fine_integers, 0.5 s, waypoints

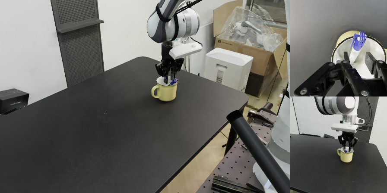R 518 -183 95, -1 -2 -100, 27 96 -2, 34. Camera -18 611 624, 54 -64 -54, -76 -65 0
51762,-18323,9495,-4247,-31036,346,3405

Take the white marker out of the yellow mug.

51636,-18161,6292,-4210,-31081,-12,3433
